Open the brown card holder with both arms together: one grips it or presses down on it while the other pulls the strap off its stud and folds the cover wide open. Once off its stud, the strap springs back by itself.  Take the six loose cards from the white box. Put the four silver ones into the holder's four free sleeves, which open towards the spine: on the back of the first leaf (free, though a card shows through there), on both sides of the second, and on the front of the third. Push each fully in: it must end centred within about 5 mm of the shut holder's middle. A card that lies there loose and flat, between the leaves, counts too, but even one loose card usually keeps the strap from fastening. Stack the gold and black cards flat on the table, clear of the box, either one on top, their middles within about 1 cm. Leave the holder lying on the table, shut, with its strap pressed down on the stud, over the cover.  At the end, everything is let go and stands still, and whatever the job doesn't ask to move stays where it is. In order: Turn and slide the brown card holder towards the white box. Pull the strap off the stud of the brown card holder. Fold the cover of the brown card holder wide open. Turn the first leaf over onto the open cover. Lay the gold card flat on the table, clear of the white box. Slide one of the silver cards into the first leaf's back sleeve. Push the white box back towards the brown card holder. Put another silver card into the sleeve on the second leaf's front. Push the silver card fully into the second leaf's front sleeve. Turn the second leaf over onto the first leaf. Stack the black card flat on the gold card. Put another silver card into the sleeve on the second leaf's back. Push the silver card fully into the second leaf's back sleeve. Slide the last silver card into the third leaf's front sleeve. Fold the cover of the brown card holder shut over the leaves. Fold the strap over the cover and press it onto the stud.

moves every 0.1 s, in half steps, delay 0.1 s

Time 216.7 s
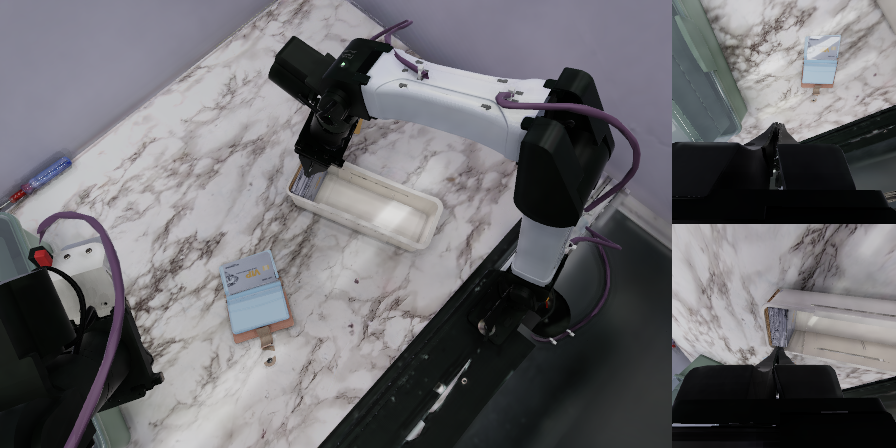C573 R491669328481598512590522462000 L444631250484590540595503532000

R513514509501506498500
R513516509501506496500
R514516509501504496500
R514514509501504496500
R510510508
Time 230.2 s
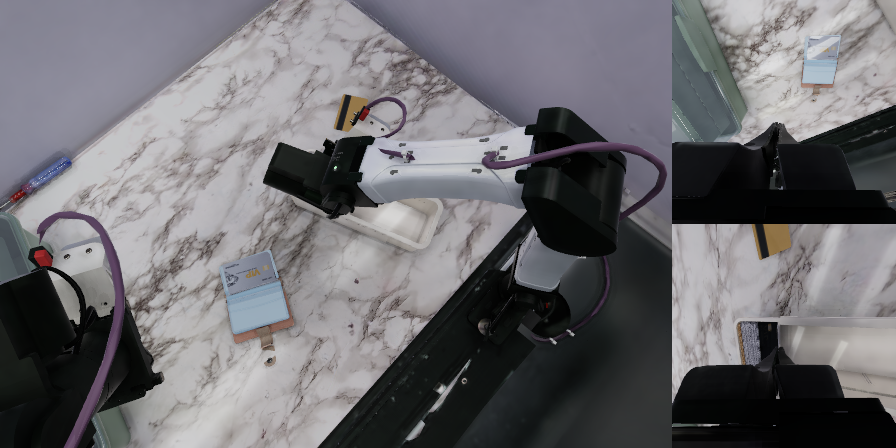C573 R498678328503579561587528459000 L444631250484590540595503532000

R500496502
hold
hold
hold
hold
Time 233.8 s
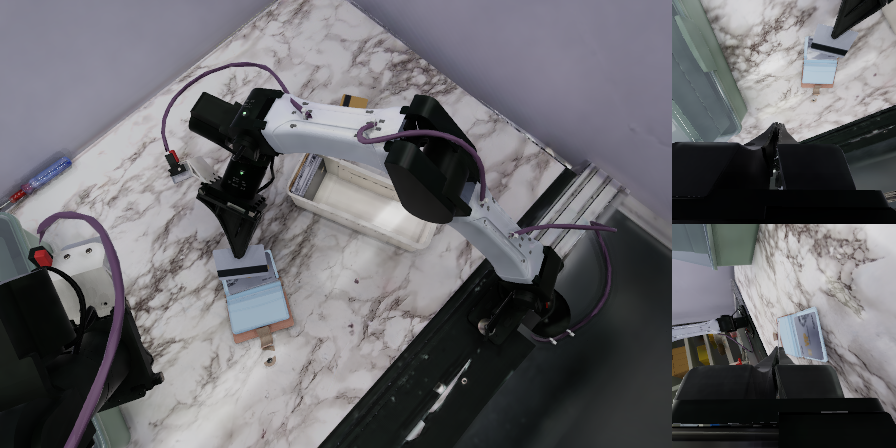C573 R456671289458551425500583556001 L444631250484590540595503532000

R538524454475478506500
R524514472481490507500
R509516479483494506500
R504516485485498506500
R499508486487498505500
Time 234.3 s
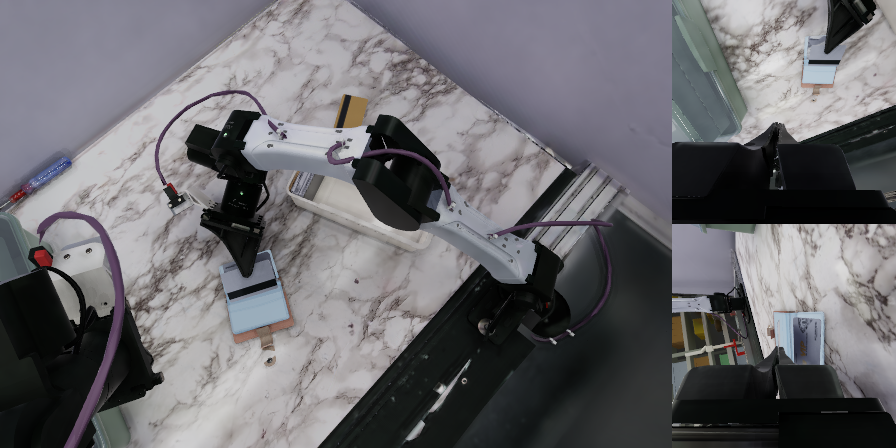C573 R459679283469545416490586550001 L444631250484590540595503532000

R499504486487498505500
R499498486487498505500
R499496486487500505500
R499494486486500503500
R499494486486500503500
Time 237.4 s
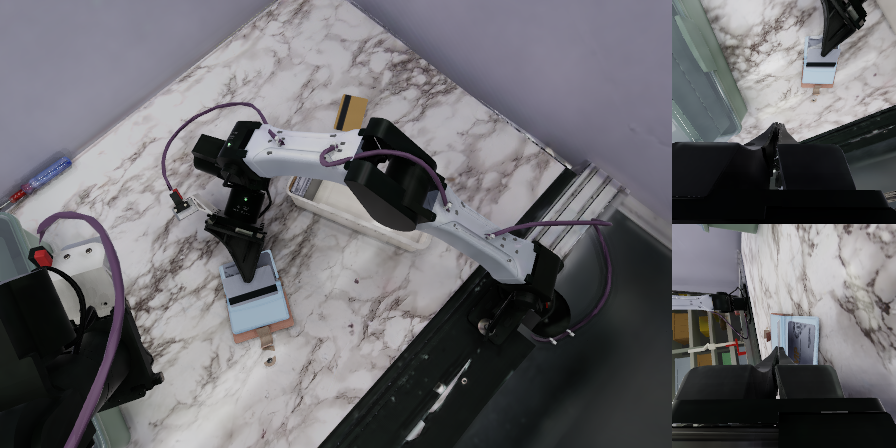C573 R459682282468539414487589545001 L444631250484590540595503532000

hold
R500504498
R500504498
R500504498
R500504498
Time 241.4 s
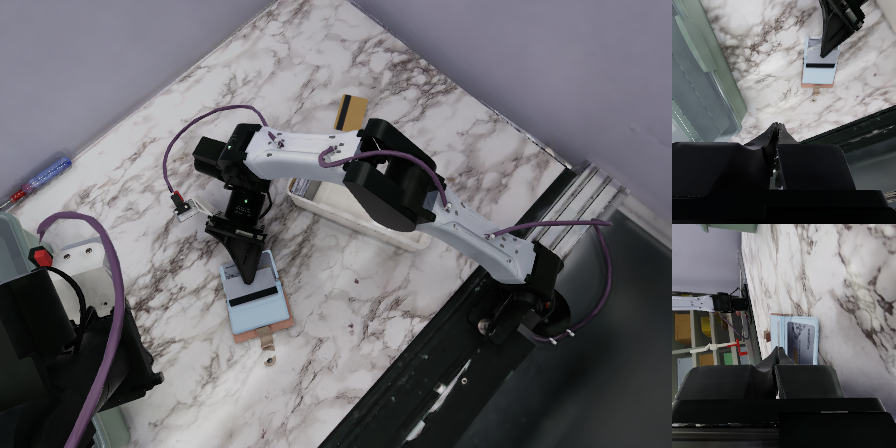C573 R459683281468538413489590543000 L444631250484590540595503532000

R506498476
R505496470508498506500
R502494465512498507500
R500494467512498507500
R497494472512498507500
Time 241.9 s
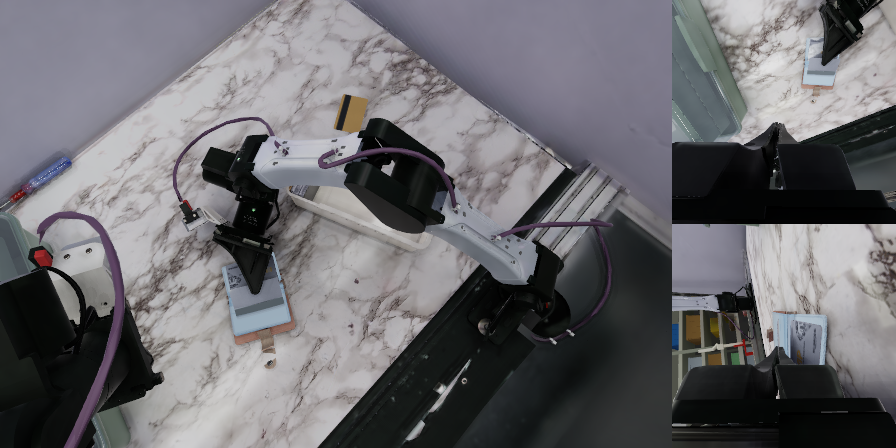C573 R463684276468535412492591540000 L444631250484590540595503532000

R494494477510498508500
R493494481510498508500
R494494483510498508500
R493494481511498510500
R495494481511498510500
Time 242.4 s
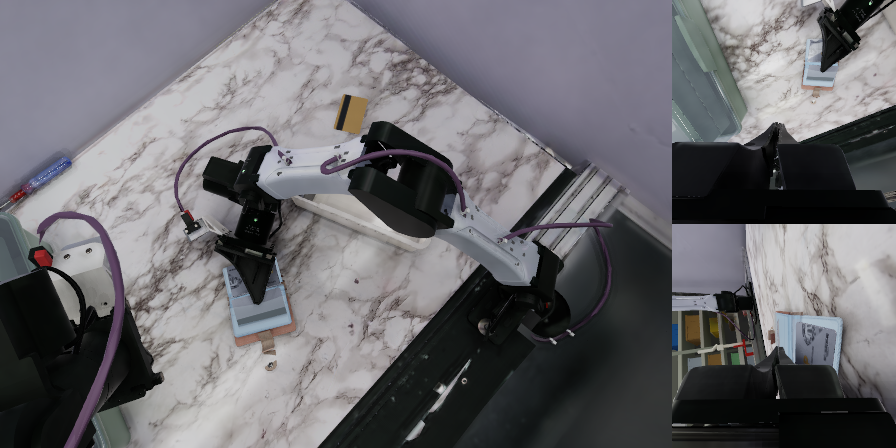C573 R464684273468535412492591540000 L444631250484590540595503532000

R494494485511498510500
R491494490513498509500
R490494494510498508500
R491494496510498508500
R491494496510498508500
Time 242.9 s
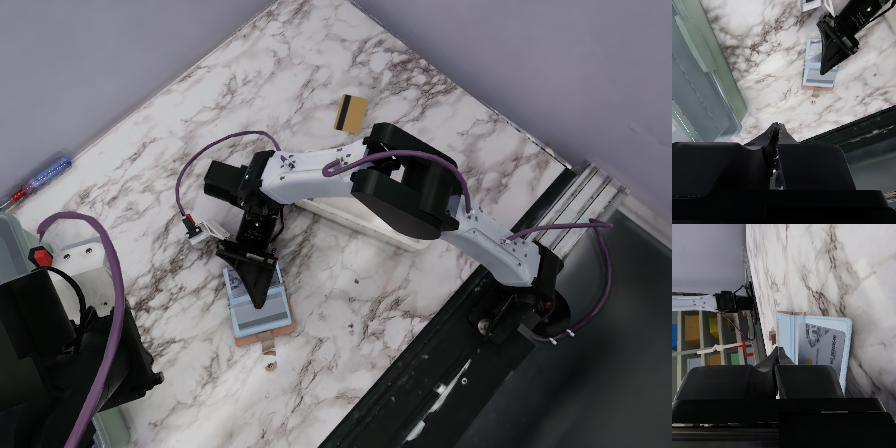C573 R464684271468535412492591540000 L444631250484590540595503532000

R491494496510498508500
R491494496510498508500
R491494496510498508500
R492494494510498508500
R494494491510498508500
R495494489511498510500
R497494488510498508500
R495494489510496508500
R495494489510496508500
R495494489510496508500
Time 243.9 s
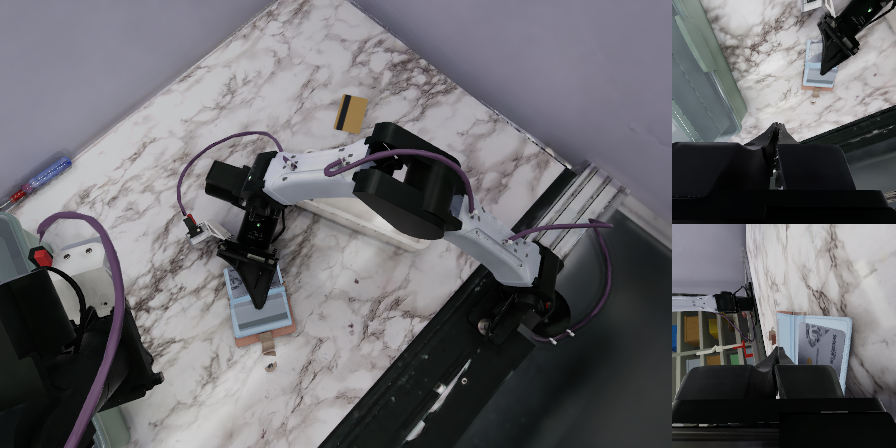C573 R464684271467535412492591540000 L444631250484590540595503532000

R495494489510496508500
R495494489510496508500
R495494489510496508500
R495494489510496508500
R495494489510496508500
R496492493510496508535
R499490496510496508535
R496484501508496506529
R493494512510496508505
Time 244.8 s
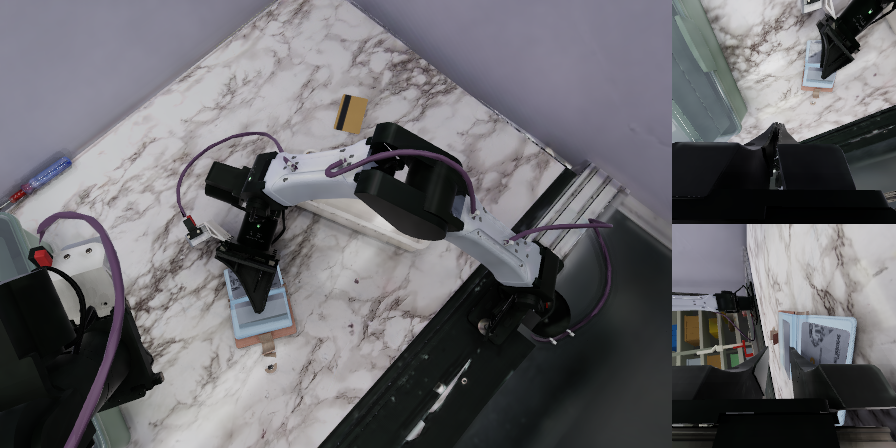C573 R465683270467535412491591540034 L444631250484590540595503532000

R490494525510496508500
R486492534510498508500
R486482543506500507500
R487460540
R488436544499500506500
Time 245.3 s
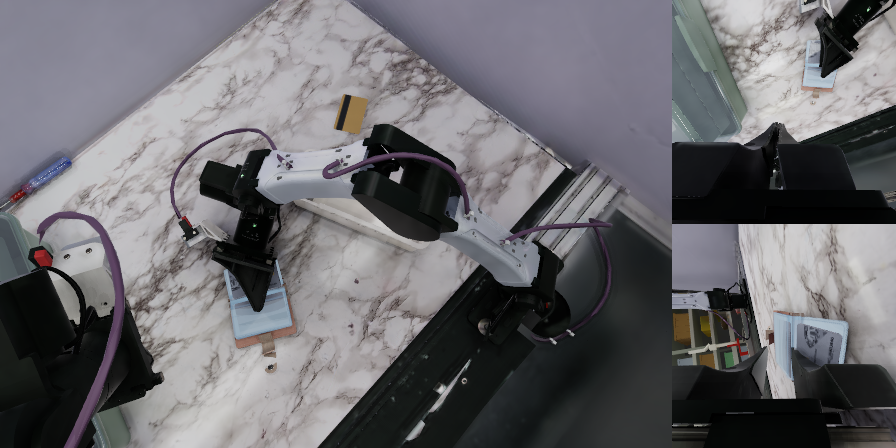C573 R464684271470540414490589545035 L444631250484590540595503532000

R486410545498502509500
R491414531496502507500
R498428517493502506500
R501446506491502504500
R498450507491502506500
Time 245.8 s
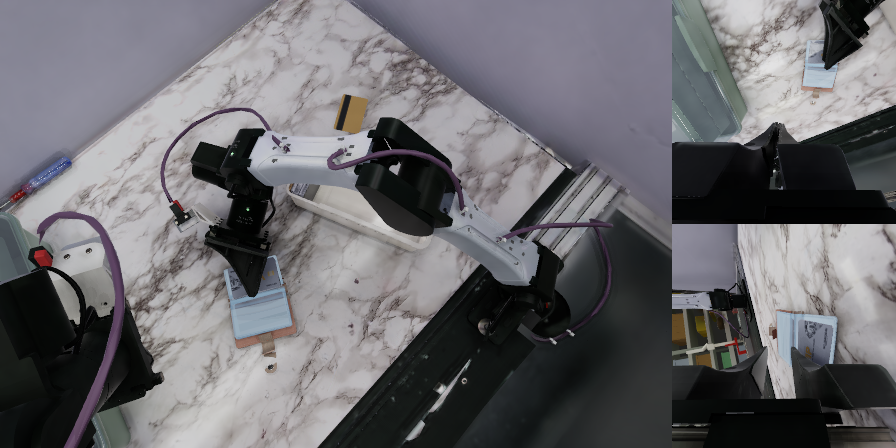C573 R462679277470544415490587548035 L444631250484590540595503532000

R493450506492502510500
R491450506492502510500
R489452507493502512500
R489454507493502512500
R493462504492502510500
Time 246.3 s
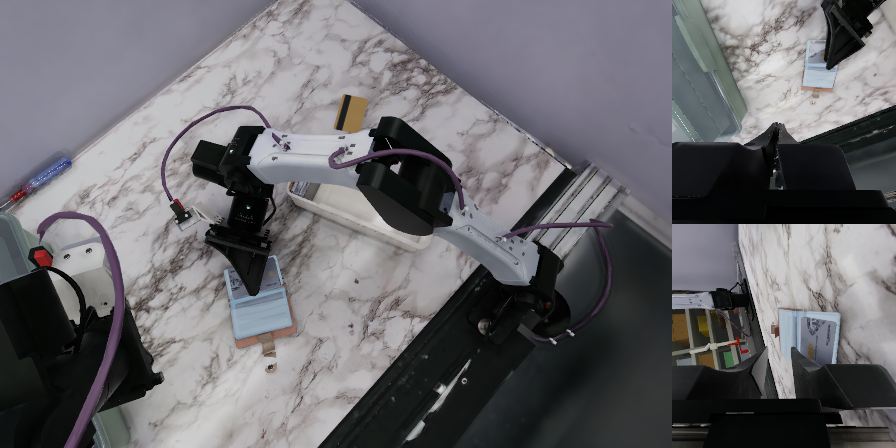C573 R463677277470543415491588547035 L444631250484590540595503532000

R496470499494500508500
R497476497498500507500
R497482497
R498490499
hold
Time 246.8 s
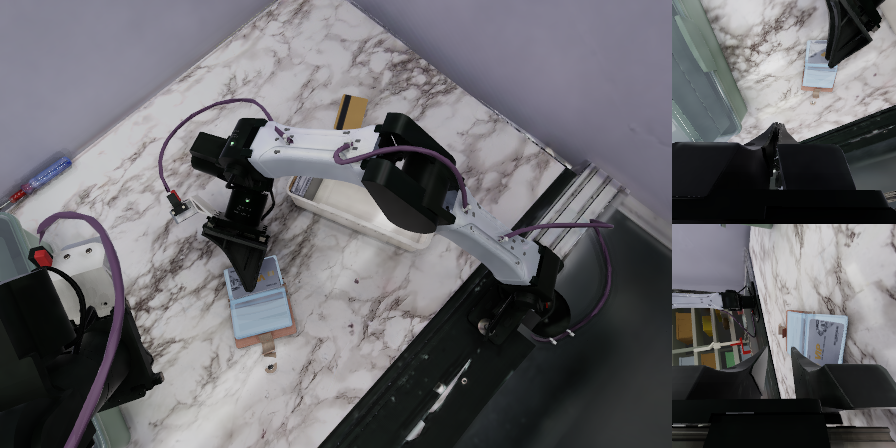C573 R462673278468539414488589545035 L444631250484590540595503532000

R500508498
R500512498
R500512498
R502512500
R502512500
R502512500
R502510500
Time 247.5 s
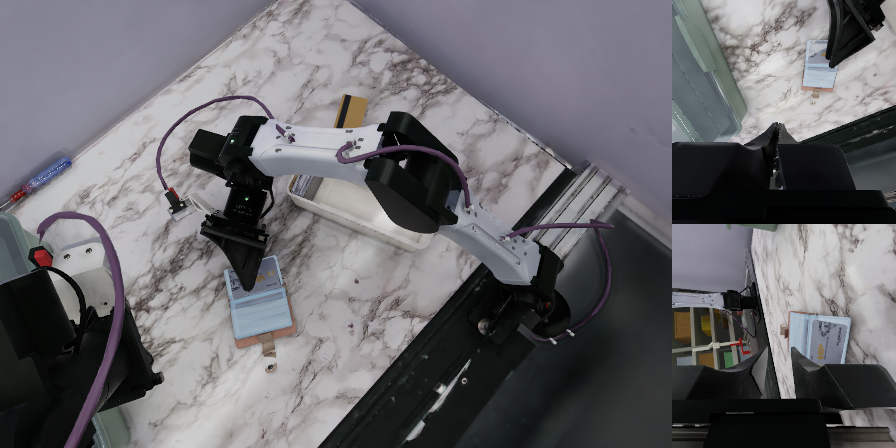C573 R462672278467539414486588545035 L444631250484590540595503532000

R504510499
R504510501
R504508499
R502506501
R500506500
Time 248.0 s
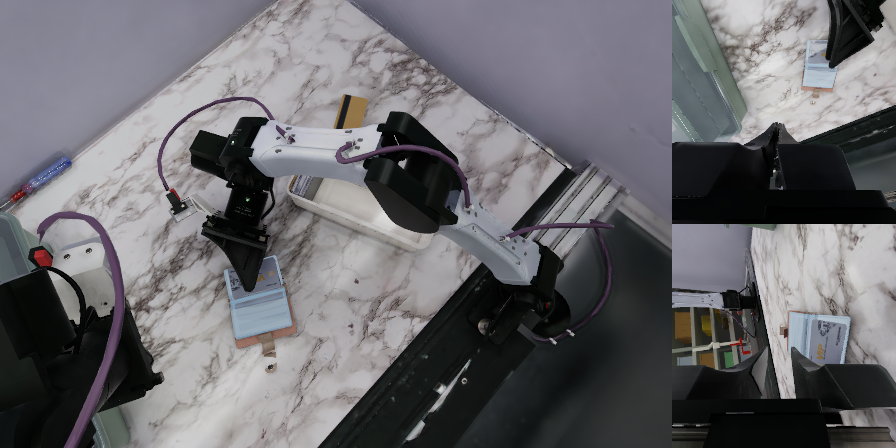C573 R462672278468539414487589545035 L444631250484590540595503532000

R500504500
R500504500
R501508498527498500465
R502510491552498502465
R503508489574496507477
R498492484588494514500
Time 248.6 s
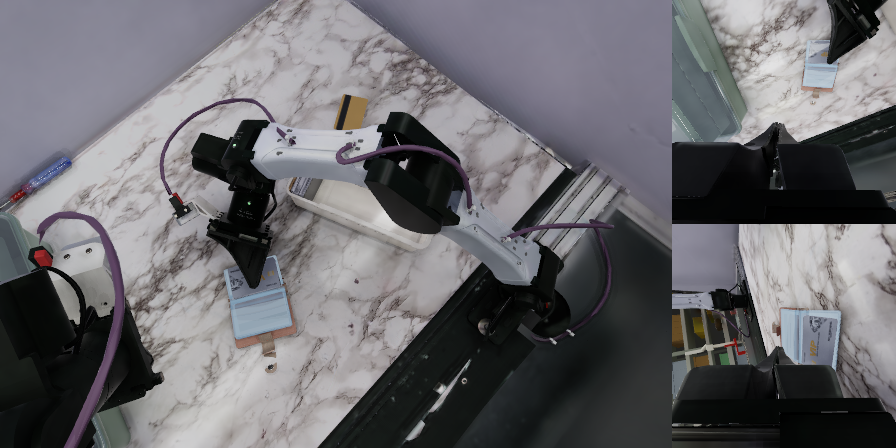C573 R464676278470548418490584553000 L444631250484590540595503532000

R487482487593492521500
R485492497597494520500
R485512508596498516500
R489528513598500513500
R489532515598500513500
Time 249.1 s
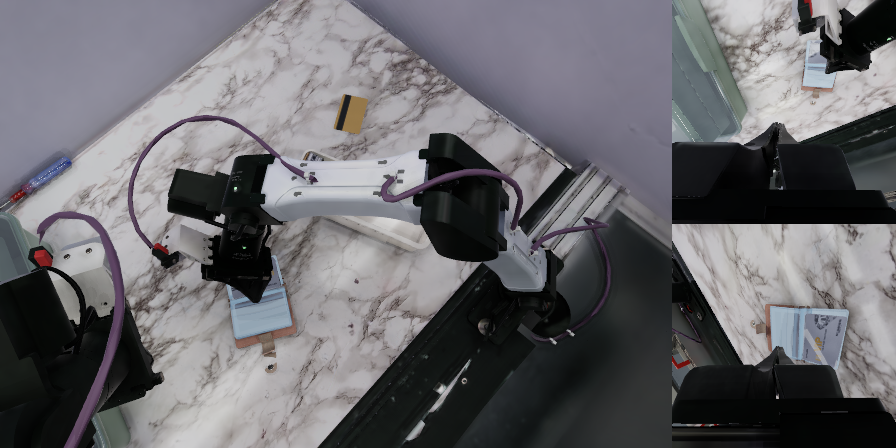C573 R465676272471581449478546586000 L444631250484590540595503532000

R486528518599500517500
R481516523575502519500
R476508528550506519500
R471494534529508518500
R471486534518508516500
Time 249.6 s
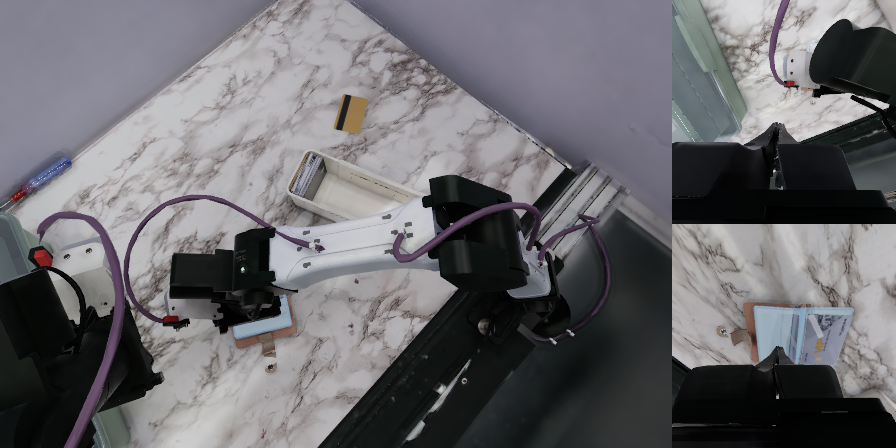C573 R467685269472595485472507596000 L444631250484590540595503532000

R475480525512506514500
R478480520507506513500
R481480517507504511500
R483482516507504511500
R485482514504504509500
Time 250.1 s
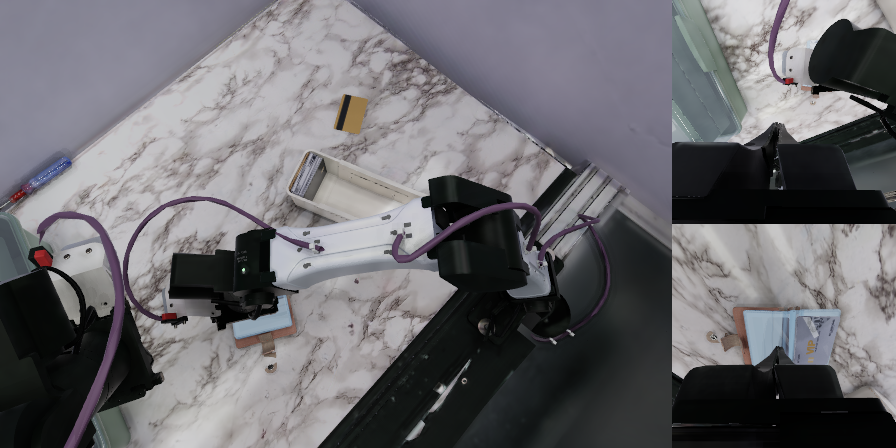C573 R465685272469595490473502596000 L444631250484590540595503532000

R488482509504504507500
R493486506
R496492501
hold
hold
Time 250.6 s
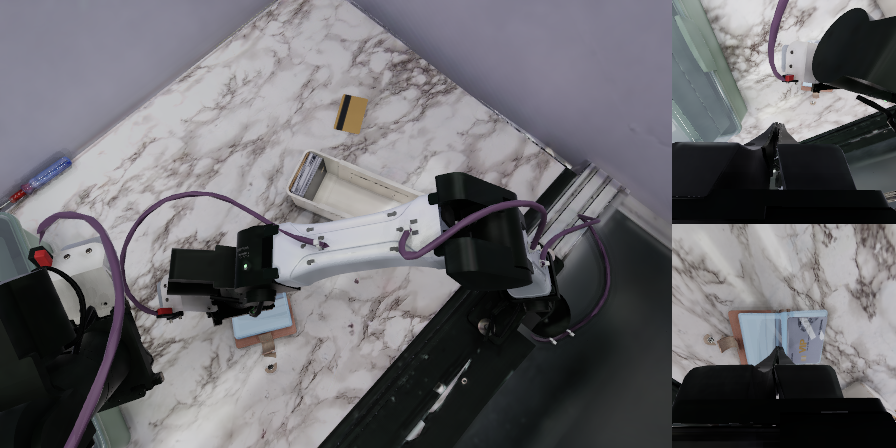C573 R463682273465593492475498597000 L444631250484590540595503532000

hold
R500506498
R500512498
R500514498
R500518498
R504524499
R506528499
R508530498
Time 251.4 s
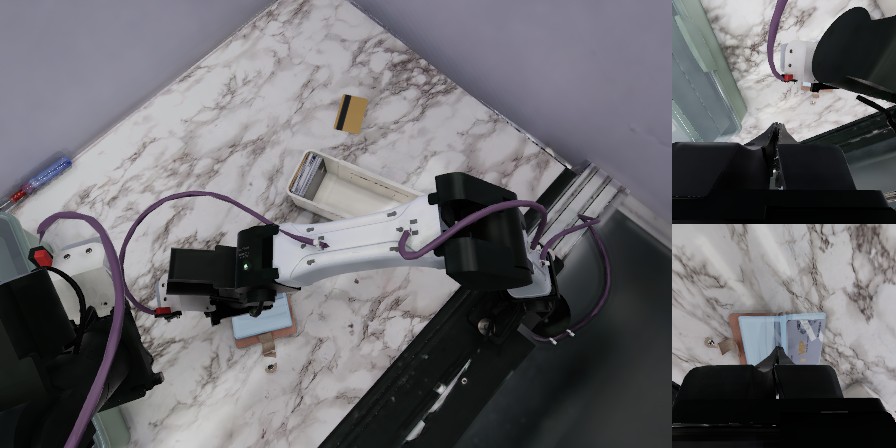C573 R462683273464593492475498597000 L444631250484590540595503532000

R506530499
R506530499
R506530499
R508528498
R506526499
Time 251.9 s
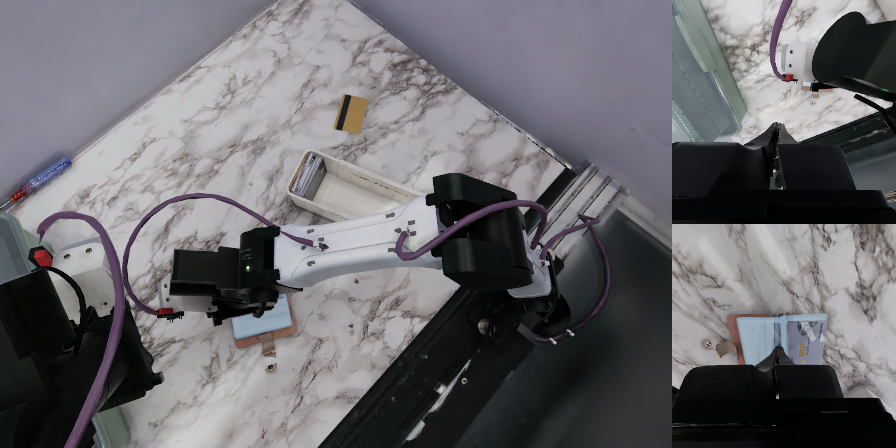C573 R462684273463593492475498597000 L444631250484590540595503532000

R508526498
R508526500499498494500
R510526498499498494500
R508524498499498494500
R506520499
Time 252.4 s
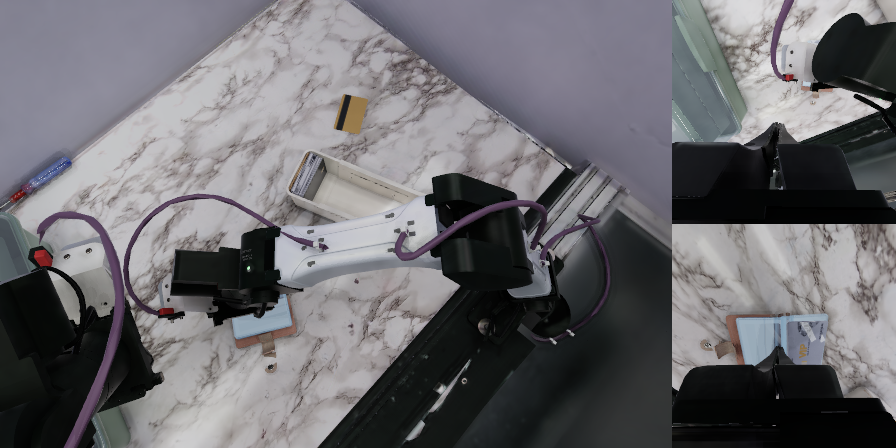C573 R463685273463593492475498597000 L444631250484590540595503532000

R504516499
R502514500
R502510501
R502506501
R502508501
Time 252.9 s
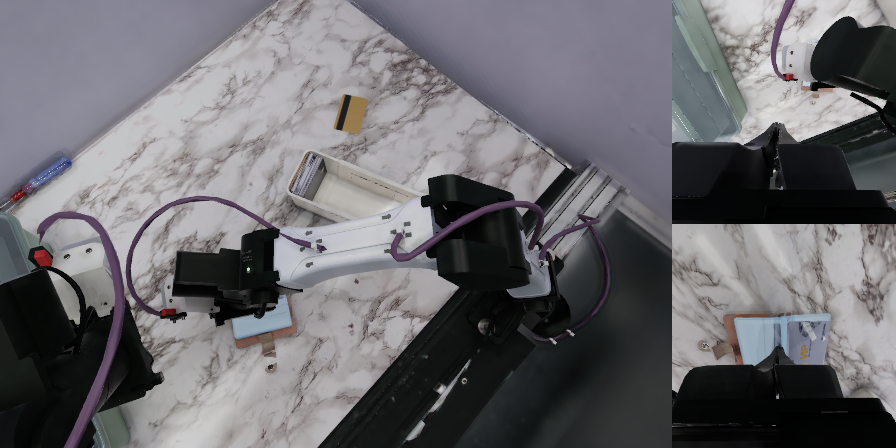C573 R463686273464593492475498597000 L444631250484590540595503532000

R502506501
R502504500
R500500500
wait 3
R501500496
R502500493
R503498489
R504498485
R504496483
R506496482
R504496485
R504496485
R504496485
R504496485
R506496484
R504496485
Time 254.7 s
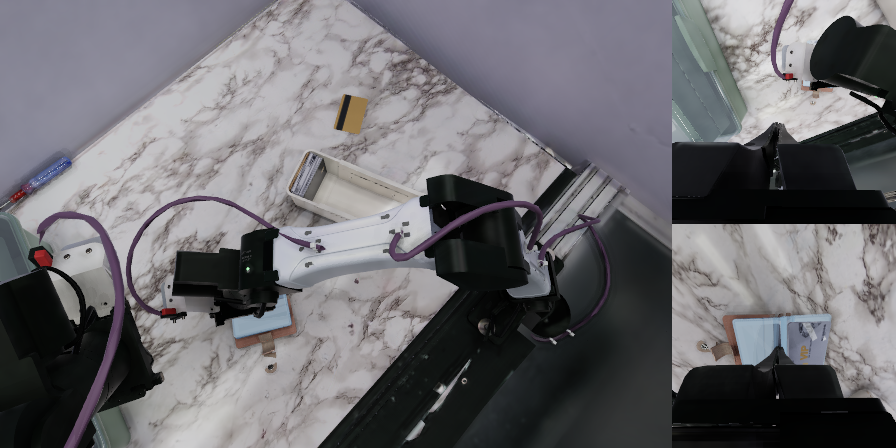C573 R463686273464593493475498597000 L444631250484590540595503532000

R505496486
R505496486
R505496486
R505496486
R504496491496500501514
R503496495496500499509
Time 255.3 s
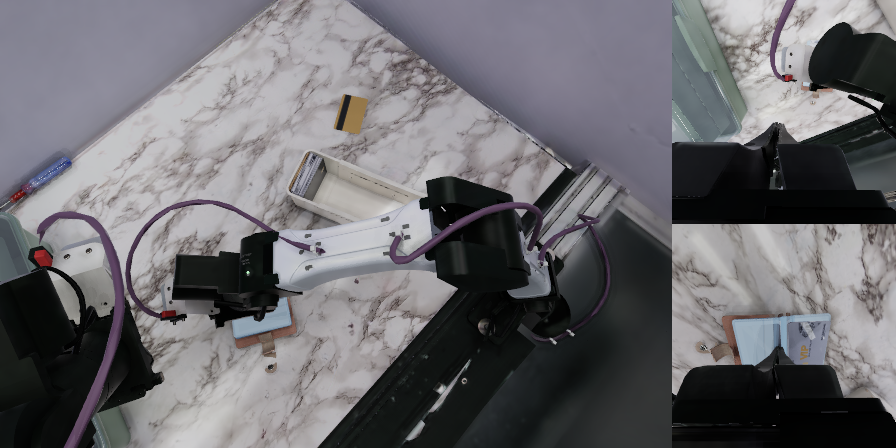C573 R463686273464593494476497597000 L444631250484590540595503532000

R503496495496500499515
R504496493494500499506
R505496495494498499506
R504496493494498499500
R504496493494498499500
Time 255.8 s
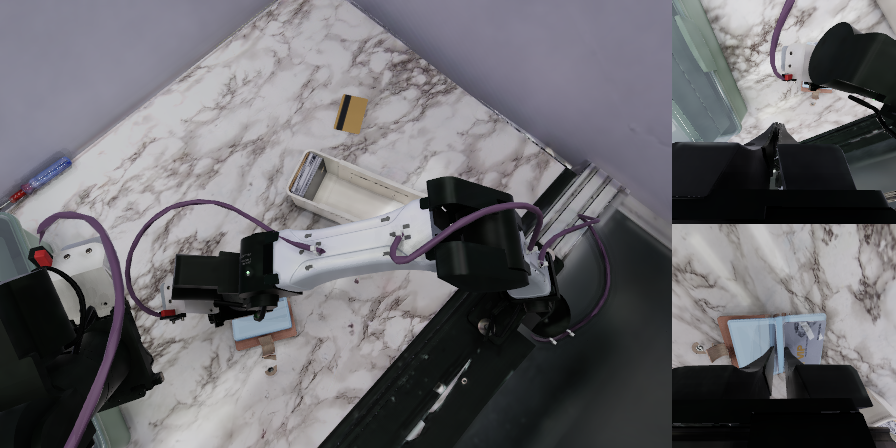C573 R463686274464593495476496597015 L444631250484590540595503532000

R504496493494498499500
R504496493
R505498495
R505498495
R505498497
R504490499
R502484501
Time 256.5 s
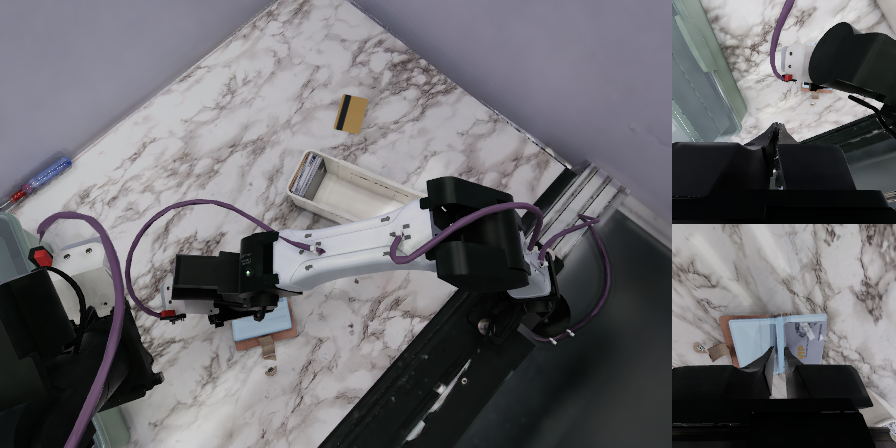C573 R463686273464593494476497597015 L444631250484590540595503532000

R503482505
R502480510
R500480510500500500485
R498482511500500502485
R497482515504502501491
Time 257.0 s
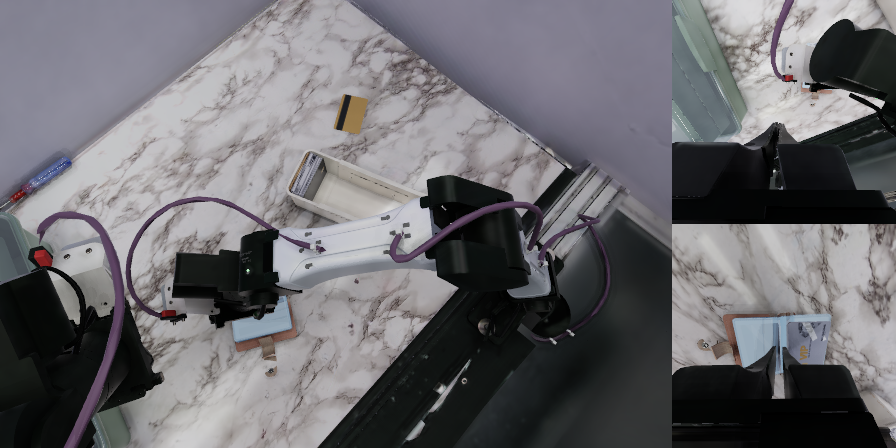C573 R463686272465593490475501597005 L444631250484590540595503532000

R493482520507502502500
R493482520507502504500
R490482519507502504500
R486482518506502509500
R485482514506502509500
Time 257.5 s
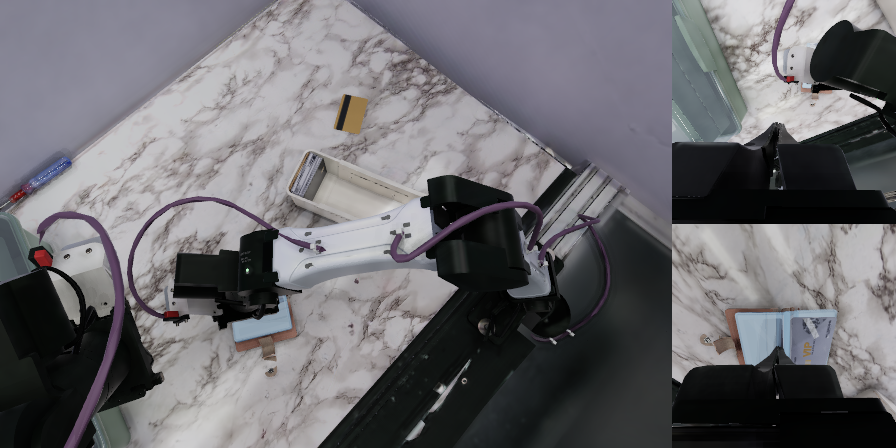C573 R465686272468594489475502597000 L444631250484590540595503532000

R484484512504502509500
R484484510504500507500
R485484508502500508500
R487486505502500508500
R493492504
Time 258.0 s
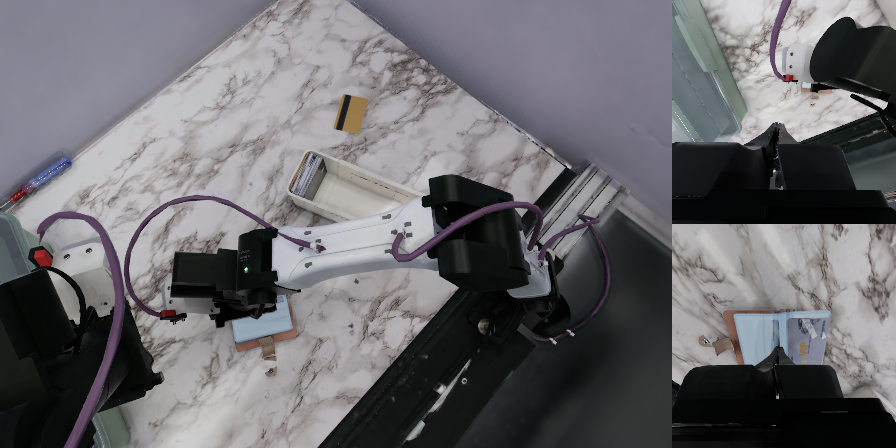C573 R464685273466594491475500597000 L444631250484590540595503532000

R496498501
hold
R502506500
R504506499
R506508499
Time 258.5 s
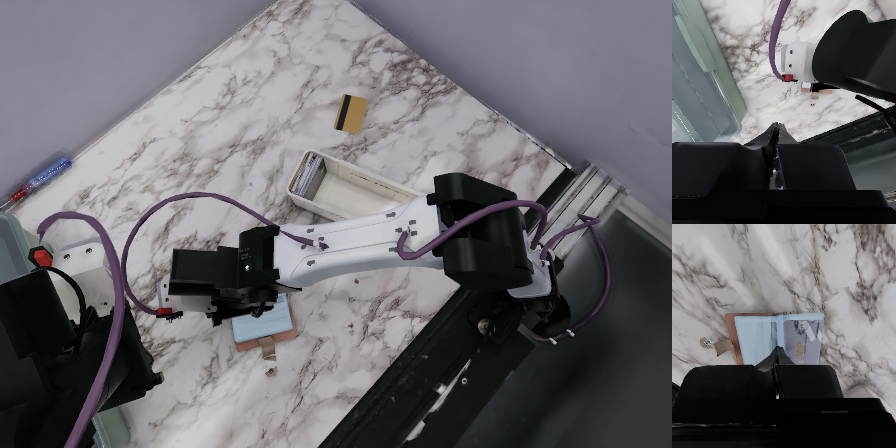C573 R462683273464593492475499597000 L444631250484590540595503532000

R504506499
R504506499
R506508499
R506506499
R506506499
R506506499
R504506499
R504504499
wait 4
R499502504
R498502509
R498508509
R498512507
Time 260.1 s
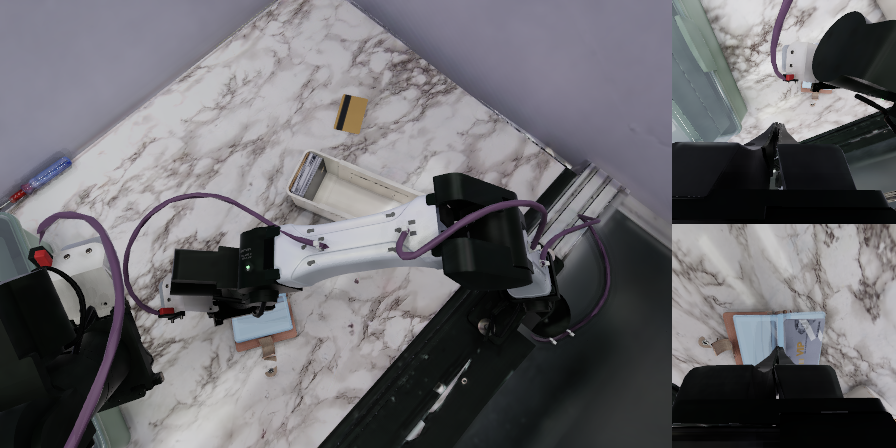C573 R463684273464593492475499597000 L444631250484590540595503532000

R497516503
R498520500
R498522500
R498524500
R498524500
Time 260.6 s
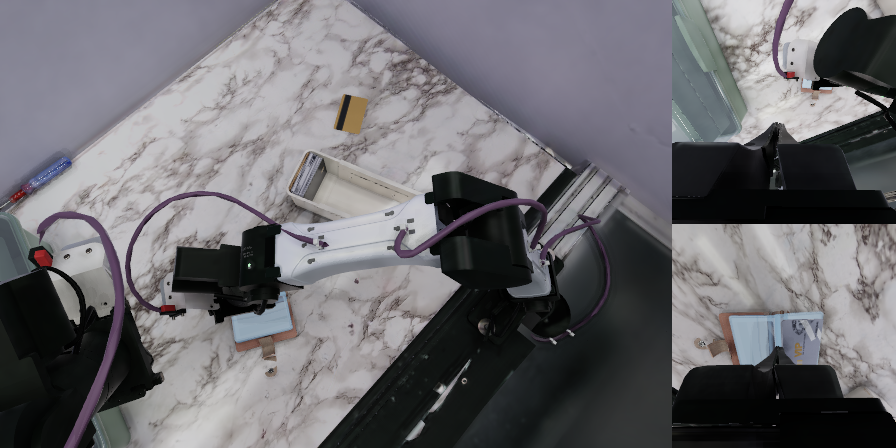C573 R463685274464593492476499597000 L444631250484590540595503532000

R498526500
R498524500
R500522500
R498520500
R498520500
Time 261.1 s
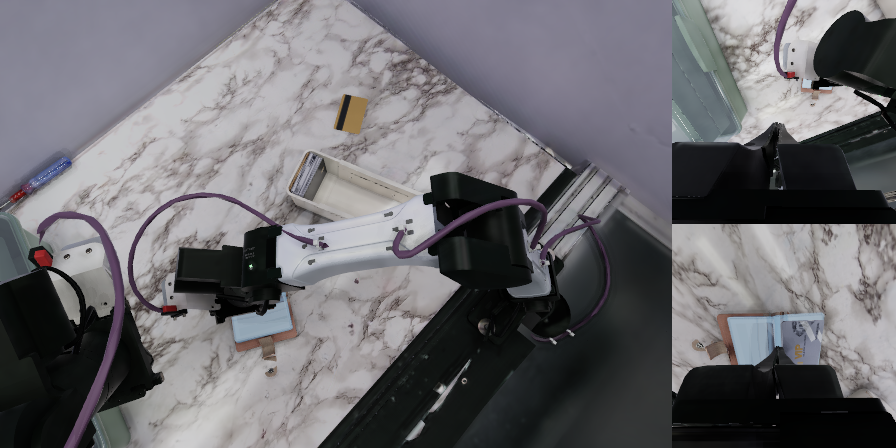C573 R463686274463593492476499597000 L444631250484590540595503532000

R500520500
R500520500
R500520500
R502518501
R502512501
R500504502
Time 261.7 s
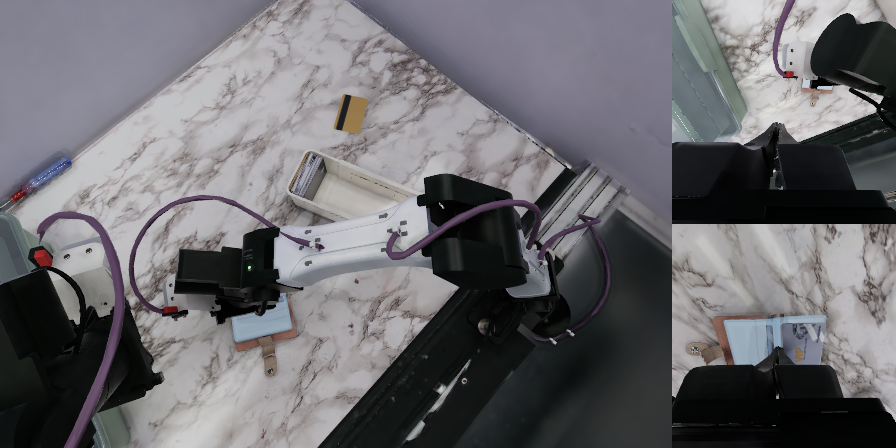C573 R463688274464593492475499597000 L444631250484590540595503532000

R500504502
R500504502
R500504502
R500500500
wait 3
R500500500500500500514
R500498500500500500508
R500498500500500500510
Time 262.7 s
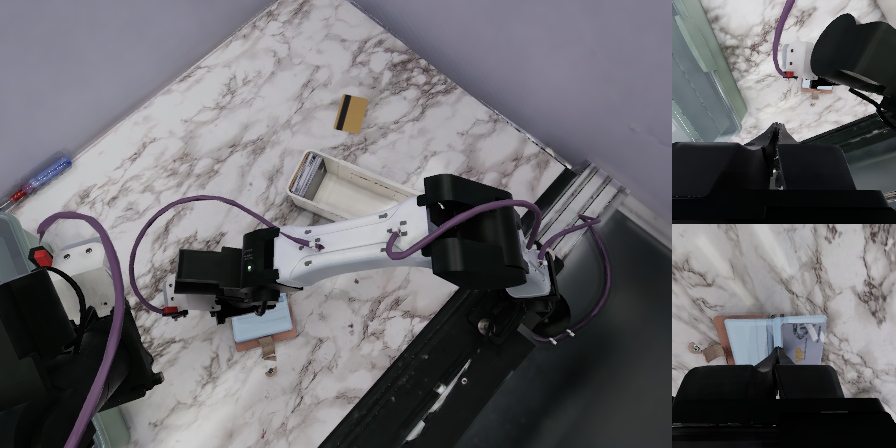C573 R463688274464593491475499597005 L444631250484590540595503532000

hold
hold
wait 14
R500490502 L513518495513480485500
R500484502 L527534491525460469500
R500470502 L538548489536442454500
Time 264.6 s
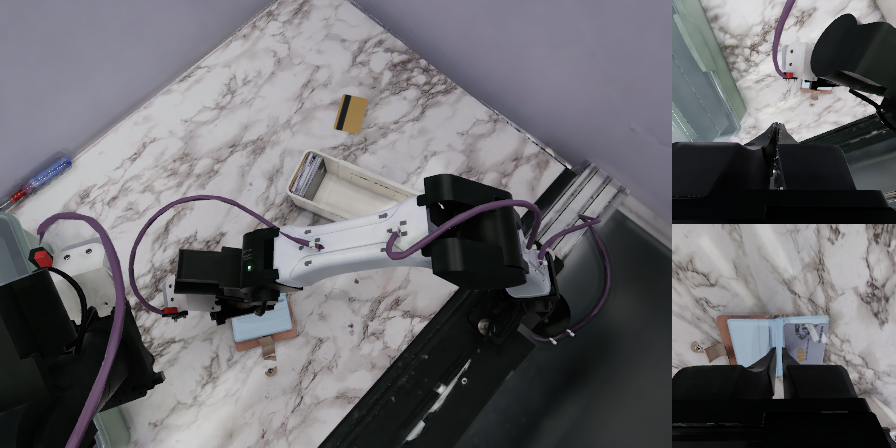C573 R463688274464593491475500597009 L445633249484591540594501535000

R500456500 L542538496547432449500
R504452491494500510500 L540528511556426449500
R509452486490498519500 L540528519559426447500
R517454477488498528540 L539530524559426445500
R516442473486498534540 L535528526559424445500
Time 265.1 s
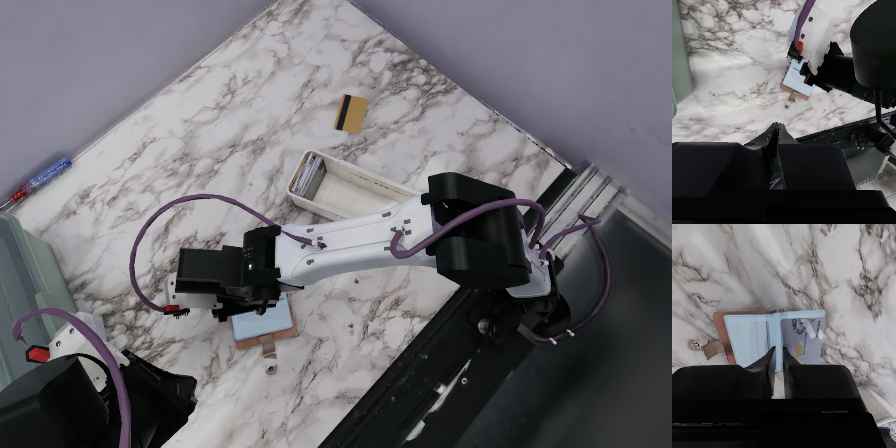C573 R465687275464593494476497597015 L454646243490585552569468565000

R507436469483496541540 L535526526559424445500
R499438463482496544522 L533524527559424445500
R494444460480496544518 L531528527561424444500
R492444459478496544508 L529534528559424445500
R491444455478496546500 L519556535552432452500
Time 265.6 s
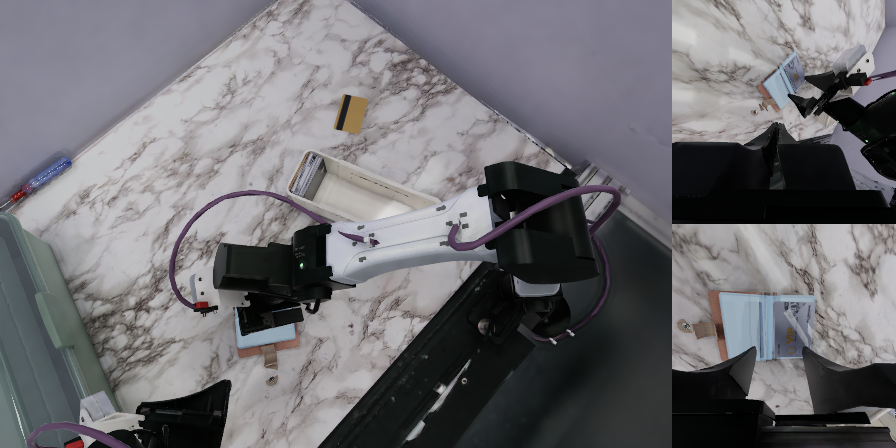C573 R471683275452587494477494597069 L462658241488572568521435573000

R491446455476494547500 L504572542546440462500
R491446455477494549500 L486588553536456477500
R489446455477494549500 L477592557530470489500
R491446453479494548500 L472544556528480497500
R491444453479492548500 L477498549528488504500
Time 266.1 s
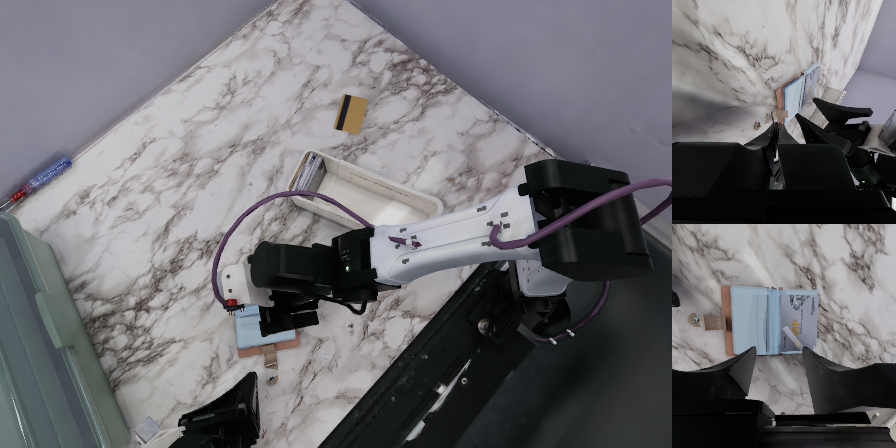C573 R475683274437577491479495598070 L466682243483569570487428568000

R485442454479492542500 L482450544532492507500
R479444456481490533500 L484446537529494507500
R476444459484490527500 L491466521518496506500
R480452460485490522500 L493478512511496503500
R488458460486490518500 L494486508507498502500
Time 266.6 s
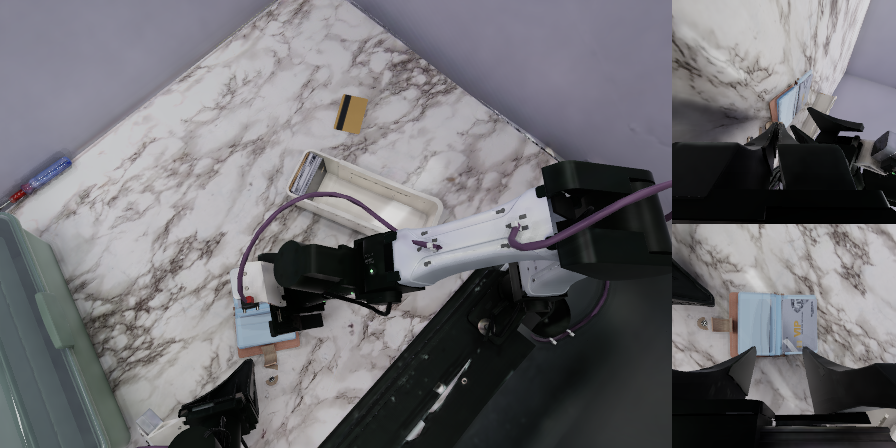C573 R475680273428569490481495598070 L464680248479561576486421560000

R491460461485490516500 L497494503
R493464465489490513500
R494474477492492508500
R499490488495496503500 L501504498
R503504495 L501504498
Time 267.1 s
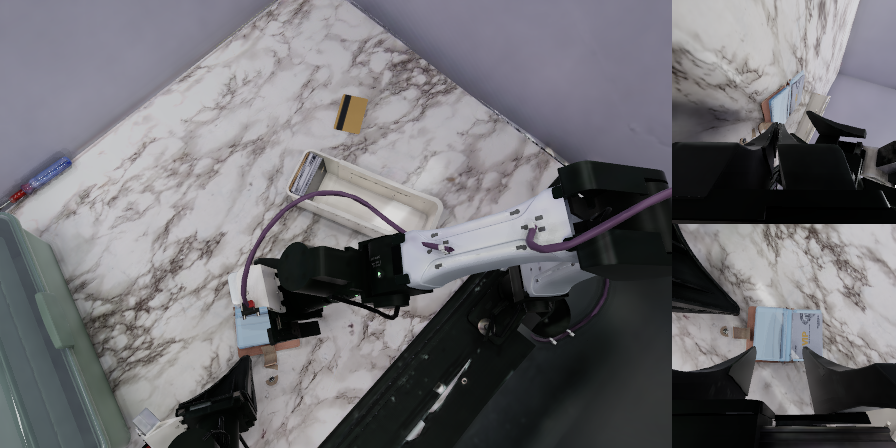C573 R473674268423562483477498597070 L463678249478558578486419557000

R504508501 L501504498
R503508503 L501504498
R501506504 L501504498
R501506504 L501504498
R501506504 L501504498
R501506504 L501504498
R501504504 L501504498
R501506504 L500504498
R501504504
